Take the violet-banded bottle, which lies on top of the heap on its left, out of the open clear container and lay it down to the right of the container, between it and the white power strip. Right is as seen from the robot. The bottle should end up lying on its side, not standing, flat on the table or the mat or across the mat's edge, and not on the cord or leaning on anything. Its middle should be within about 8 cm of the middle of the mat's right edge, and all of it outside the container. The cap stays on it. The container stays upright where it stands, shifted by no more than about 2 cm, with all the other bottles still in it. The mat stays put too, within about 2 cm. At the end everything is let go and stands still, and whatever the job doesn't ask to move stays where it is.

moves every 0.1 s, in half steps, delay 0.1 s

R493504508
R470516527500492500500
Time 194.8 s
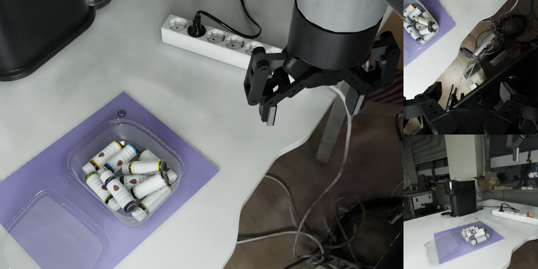C556 R529615339501600501599498516085

R436538554500484500500
R393566581500474500500
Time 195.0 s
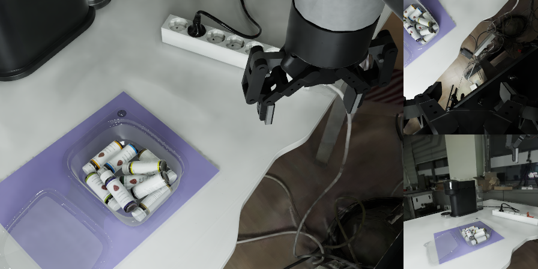C556 R528616340501600501599499517085

R348602602499464502500
R309642610497458501500
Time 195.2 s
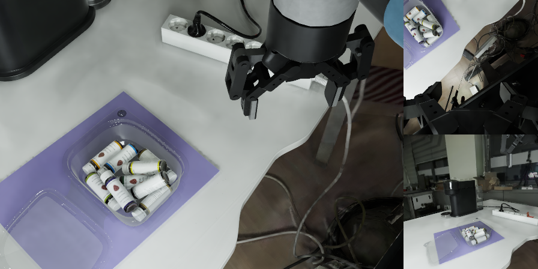C556 R523619345501600501598499521085

R342622584497464501500
R323654574497462501500
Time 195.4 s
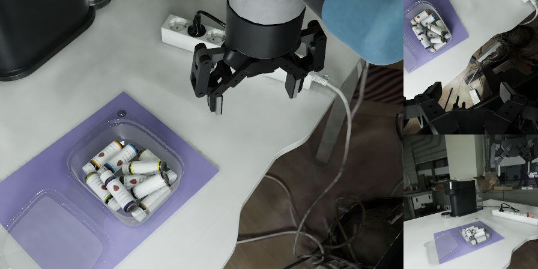C556 R512626352501600501596499529085

R310684559498458499500
R347652541500466500500
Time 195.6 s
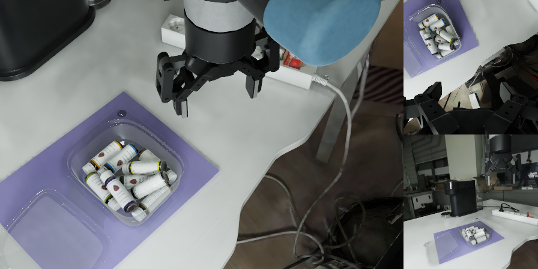C556 R502634357501600501593499536085

R335680526500464500500
R336698509500462500500
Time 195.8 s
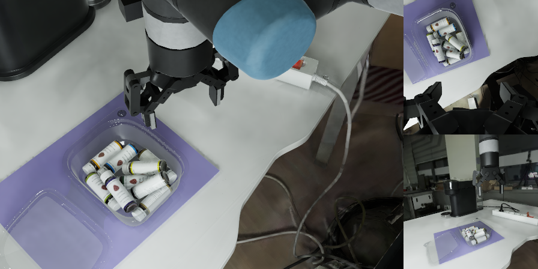C556 R491644360500600501590499544085

R371660501498470499500
R376668488498470499500
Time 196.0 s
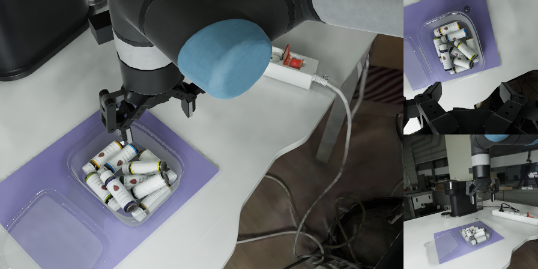C556 R482655361500600501587499550085

R394654480497474501500
R414630479497478501500
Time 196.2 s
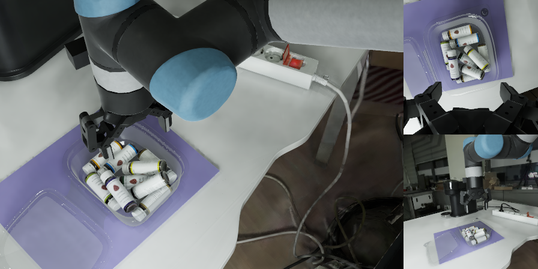C556 R474665361500600500583499555085

R440594483497486501500
R465560486500490500500
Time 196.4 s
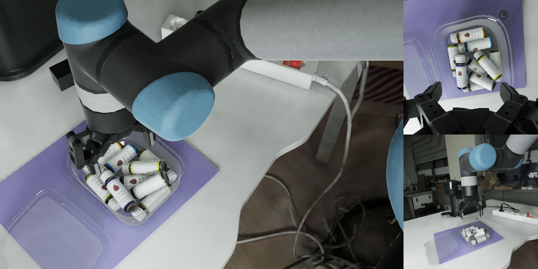C556 R469673360500600500581500559085

R482534491
R491518494
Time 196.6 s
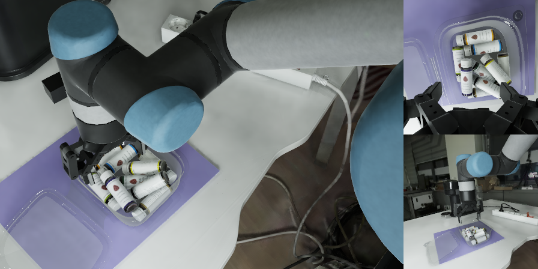C556 R466677359500600500579500561085

R497510497
R499506497
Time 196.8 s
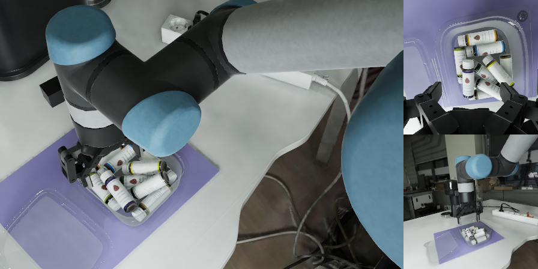C556 R465678359500600500579500562085

R501504498
hold
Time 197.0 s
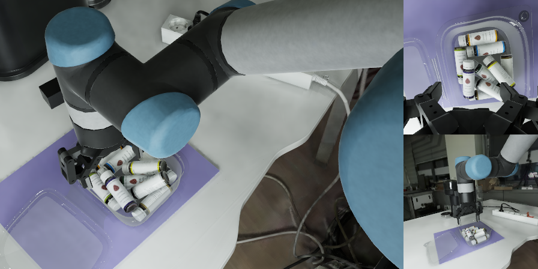C556 R465679359500600500579500562085

hold
hold
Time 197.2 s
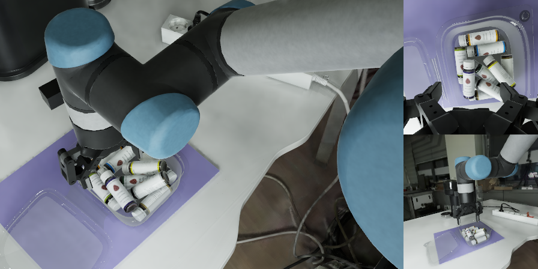C556 R465679359500600500578500562085

hold
R500508496498500499460
R497516492498500499460
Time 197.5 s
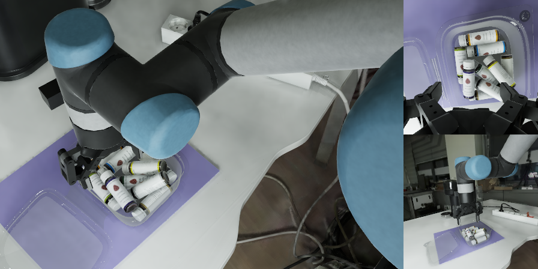C556 R465679359500600500578500562085

R497524492500500500460
R497530492
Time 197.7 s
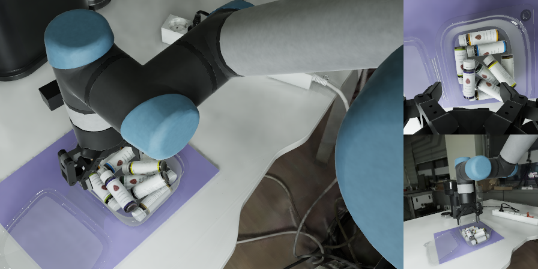C556 R465680359500600500578500562081

R498536495500500500460
R500538496500500500474
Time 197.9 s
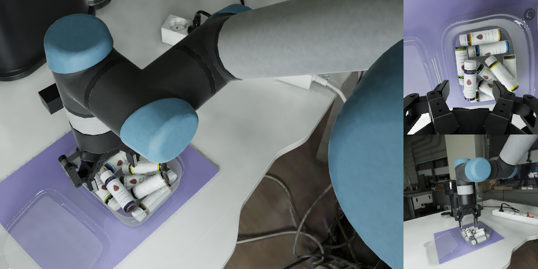C556 R465681358500600500578500562057

R501540496500500500489
R501540496498500499493
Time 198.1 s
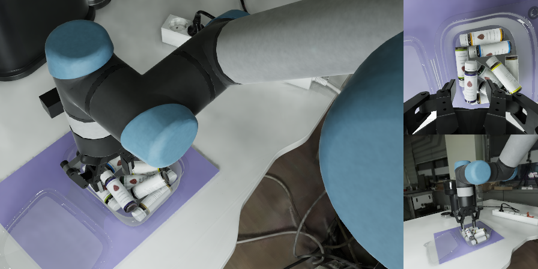C556 R464683358500600500578500562043

R501540496
R501542496
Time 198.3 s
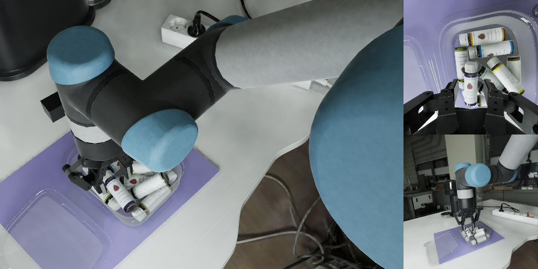C556 R464686358500600500578500562038

R501536496
R501530498
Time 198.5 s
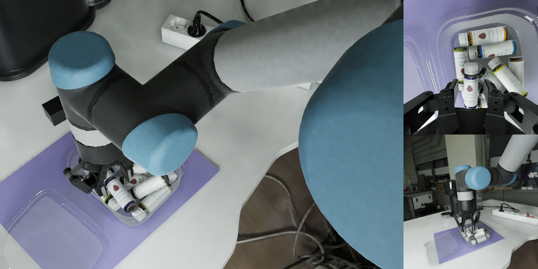C556 R464688358500600500578500562038

R501522496
R503516497
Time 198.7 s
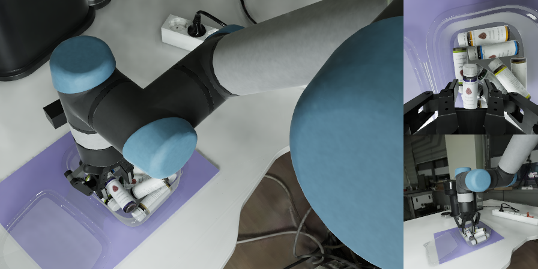C556 R464689358500600500578500562038

R503510497500500500462
R503508497500500500462
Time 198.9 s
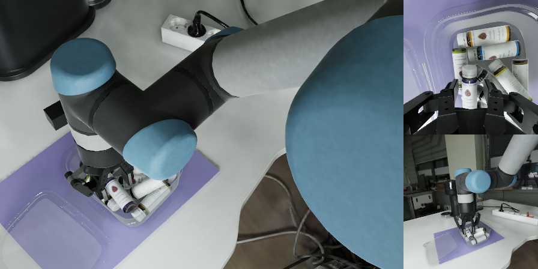C556 R464690358500600500578500562038

R503506497500500500462
R503506497
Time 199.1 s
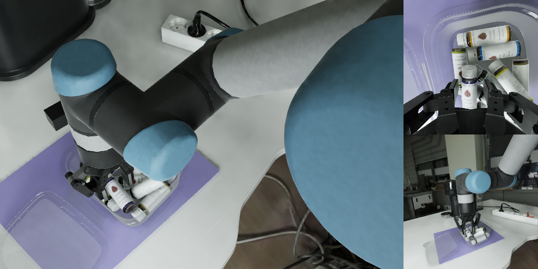C556 R464690358500600500578500562034

R503504497498500499469
R501502496498500499478
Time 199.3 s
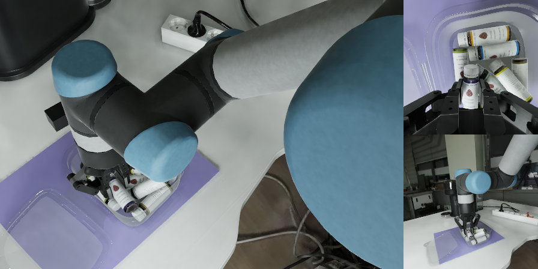C556 R464691358500600500578500562022

R501490496498500499478
R501480498498500499478
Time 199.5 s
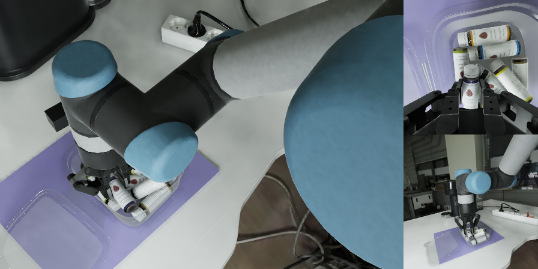C556 R464691358500600500578500563022

R501468498
R500458500
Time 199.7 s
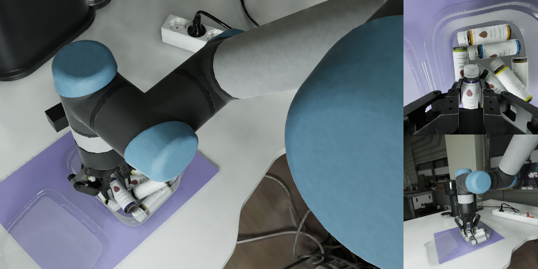C556 R465691358500600500578500563022

R497450501
R497444503
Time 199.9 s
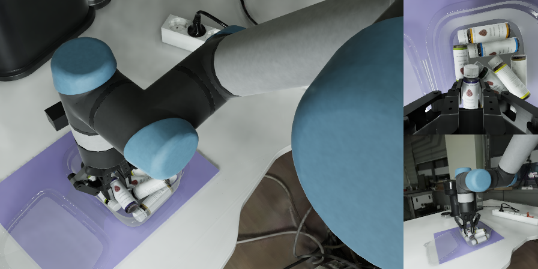C556 R465689357501600499578500563022

R496442505
R495440507
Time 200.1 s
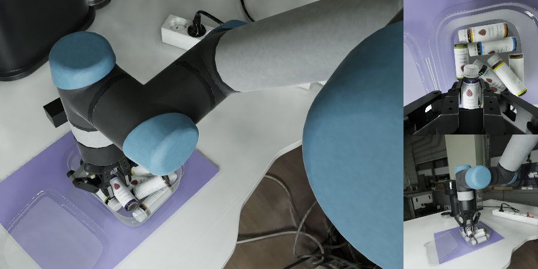C556 R465686357501600499578500563022

R495440507
R493440506
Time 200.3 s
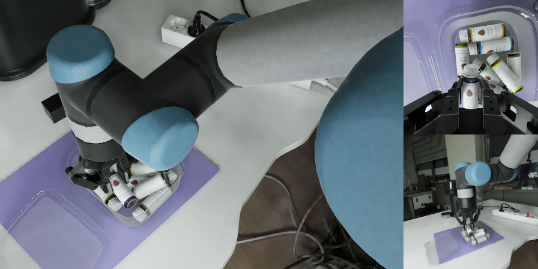C556 R465684357501600499578500563022

R493450506
R493462506
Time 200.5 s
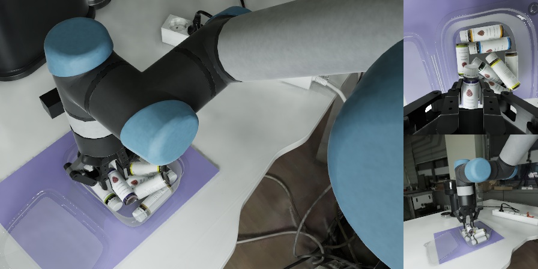C556 R465681357501600499578500563022

R495472507
R495480507
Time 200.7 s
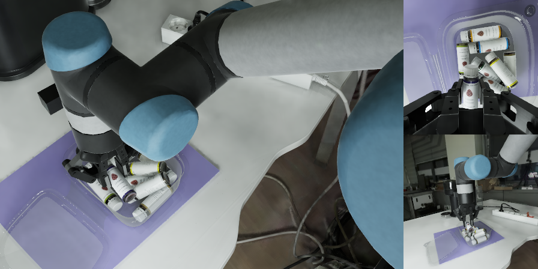C556 R465679357501600499578500563022

R495482507
R495486507
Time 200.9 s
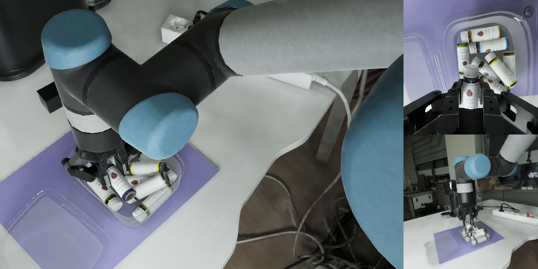C556 R465678357501600499578500563022

R496490505
R497494503
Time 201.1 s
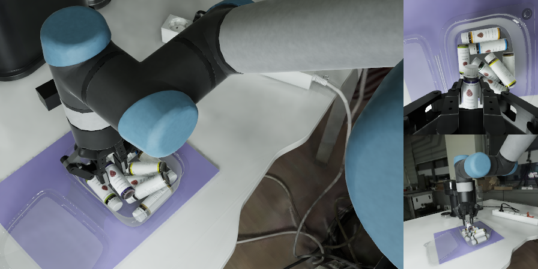C556 R465677357501600499578500563022

hold
hold
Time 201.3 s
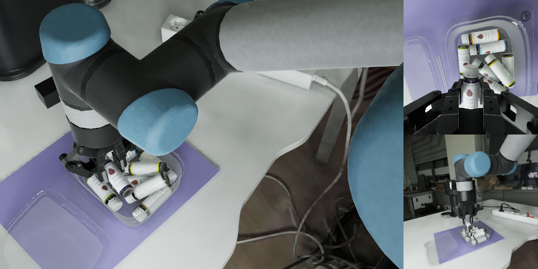C556 R465676358500600500578500563022

hold
R503504499
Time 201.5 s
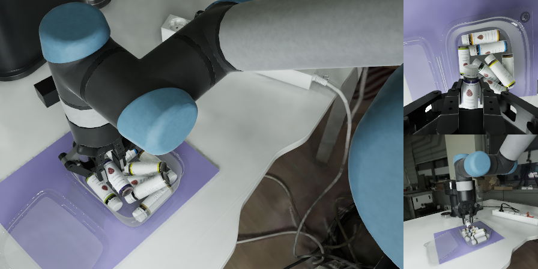C556 R465676358500600500578500563022

R503504499
R503504499
R503504499
R503504499
R503504499
R501504498
R510504519
R530504572500494500490
R563506641500488500490
R601508707500482500490
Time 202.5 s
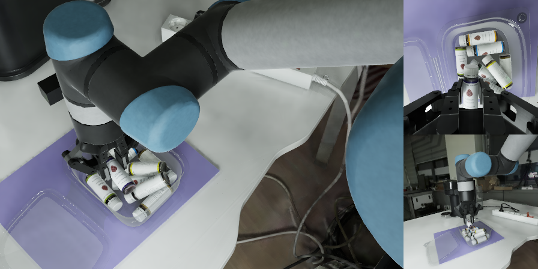C556 R466677361500600499578500563022

R590504681500484500490
R614506702500482500490
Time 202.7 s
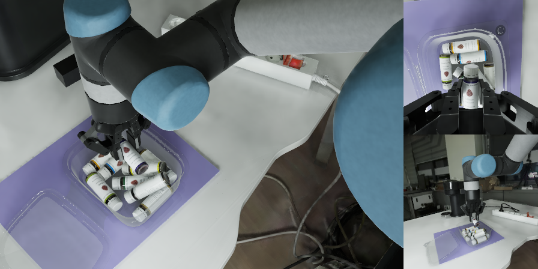C556 R471677371500600499576500565022

R622504694502484501490
R613504667502486501490
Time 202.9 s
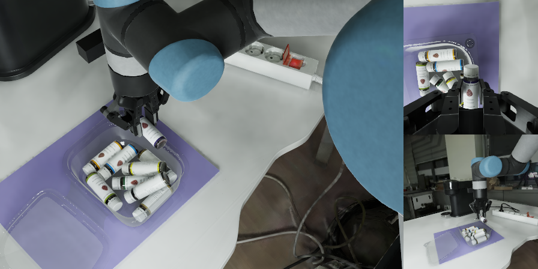C556 R478678383500600499573500568022

R586502622502490501490
R554500577500492500490
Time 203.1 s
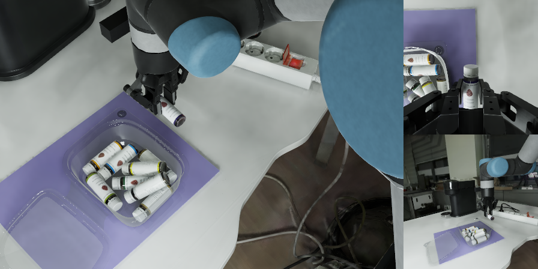C556 R485678394500600499571500570022

R528498543
R512498524
